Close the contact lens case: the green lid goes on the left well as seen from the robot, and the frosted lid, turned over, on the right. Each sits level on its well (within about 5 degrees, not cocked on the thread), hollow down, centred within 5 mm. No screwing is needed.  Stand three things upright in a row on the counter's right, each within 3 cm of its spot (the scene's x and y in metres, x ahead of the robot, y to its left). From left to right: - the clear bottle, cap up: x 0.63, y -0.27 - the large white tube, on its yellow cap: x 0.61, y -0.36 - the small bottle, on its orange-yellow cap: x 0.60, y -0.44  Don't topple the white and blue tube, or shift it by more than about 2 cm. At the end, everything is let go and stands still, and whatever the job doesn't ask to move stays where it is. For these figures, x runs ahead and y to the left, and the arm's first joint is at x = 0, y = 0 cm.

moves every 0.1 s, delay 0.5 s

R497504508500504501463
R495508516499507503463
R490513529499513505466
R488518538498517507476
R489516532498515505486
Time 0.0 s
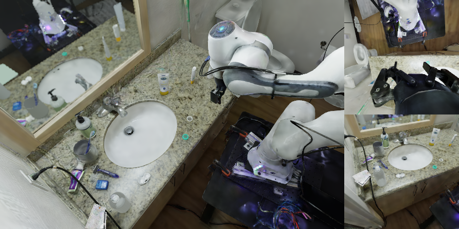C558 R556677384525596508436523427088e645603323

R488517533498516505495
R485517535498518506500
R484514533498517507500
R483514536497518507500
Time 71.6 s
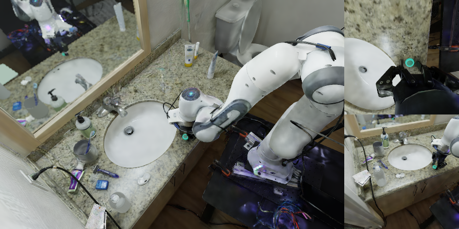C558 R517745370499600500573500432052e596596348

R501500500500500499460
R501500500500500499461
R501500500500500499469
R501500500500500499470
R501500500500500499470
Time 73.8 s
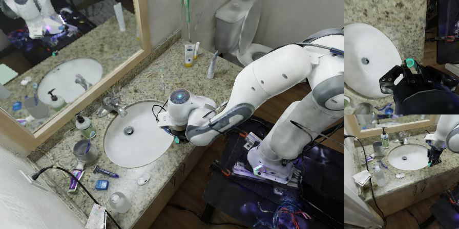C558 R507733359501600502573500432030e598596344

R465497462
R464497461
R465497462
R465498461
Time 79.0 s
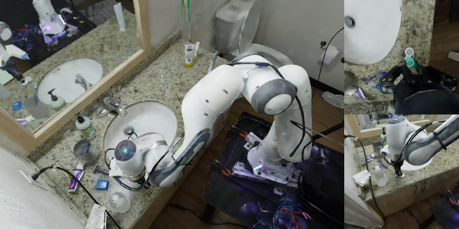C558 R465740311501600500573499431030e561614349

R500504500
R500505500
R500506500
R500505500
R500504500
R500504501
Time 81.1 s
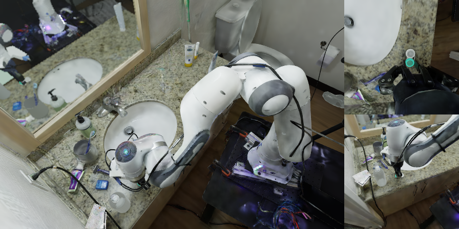C558 R465742311500600500572500431041e560615349

R500495501
R501495501
R501496501
R502497500
R502489500
R503480500
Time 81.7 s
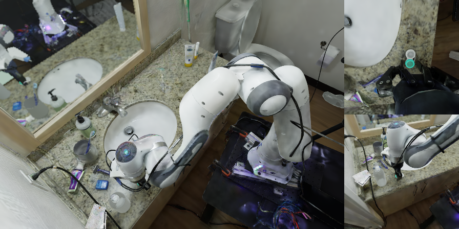C558 R465743311500600499572499431052e559616349

R503464500
R505451499
R504439497
R503433496
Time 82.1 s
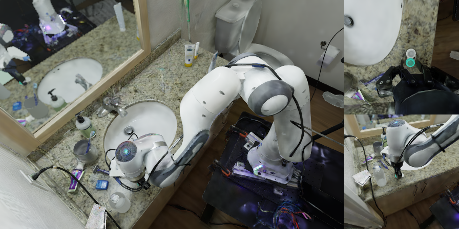C558 R464742311499600500572500431052e560615349

R501432492498500497500
R498433488498500497500
R490443477497501497500
R482452466497502497500
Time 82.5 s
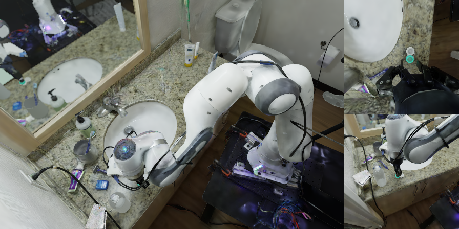C558 R464733311498600501572502430052e564612348

R477466459496503497500
R475478457496504496500
R475489461496504496500
R478498472497504496500
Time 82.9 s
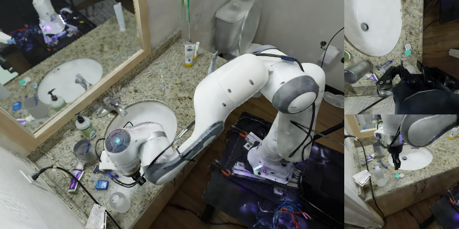C558 R462713310497600503570504429052e570607346

R478504480498503496500
R480506485499503496500
R482507487500502497500
R484506488500502497500
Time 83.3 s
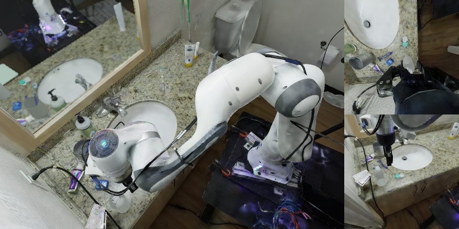C558 R458699299497600502569504427052e569608343

R486506489500502497500
R488506491
R488506492
R489507493
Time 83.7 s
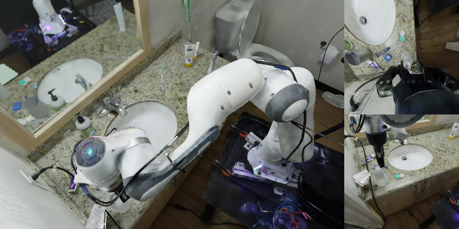C558 R454697293498600500567501426052e564612342

R489507494
R491507496
R493507499
R495507500
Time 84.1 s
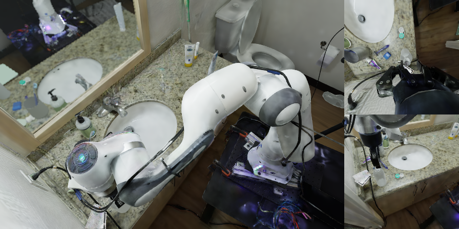C558 R451697289499600500566501425052e560615340

R496507502
R496507502
R496507502
R496506501
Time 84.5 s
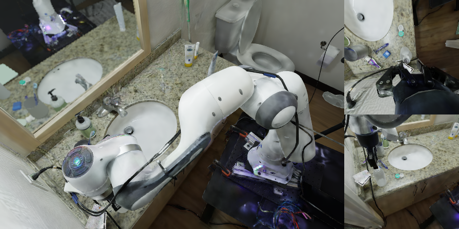C558 R449697287499600500566501425052e558617339

R497505500
R498502499
hold
hold
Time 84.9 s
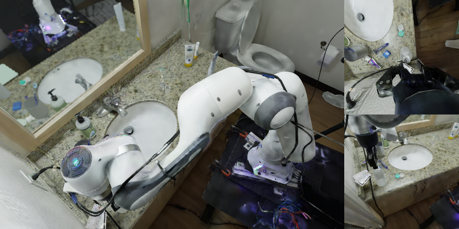C558 R449697287499600500565500424052e557617339

R501498500
R502499501
R502500501
R502500501
